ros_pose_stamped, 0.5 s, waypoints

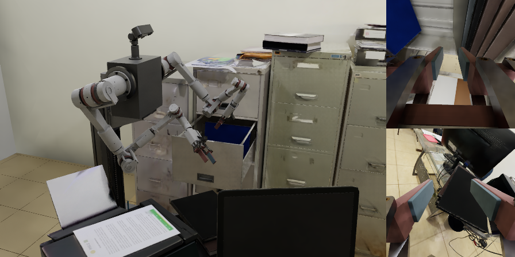R 457 -170 296, 70 -54 -46, -35 -83 44, 56. L 341 358 279, -54 16 -82, -2 -99 -17, 25. Camera 902 -1615 1007, -32 88 -34, 94 34 0
right_pose: {position: {x: 0.4570, y: -0.1703, z: 0.2957}, orientation: {x: 0.852, y: -0.060, z: 0.432, w: 0.289}}
right_gripper: {position: 0.0558}
left_pose: {position: {x: 0.3407, y: 0.3585, z: 0.2792}, orientation: {x: -0.955, y: -0.013, z: 0.283, w: 0.085}}
left_gripper: {position: 0.0246}

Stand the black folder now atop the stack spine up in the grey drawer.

right_pose: {position: {x: 0.4095, y: -0.2355, z: 0.1767}, orientation: {x: 0.714, y: 0.206, z: 0.317, w: 0.589}}
left_gripper: {position: 0.0251}
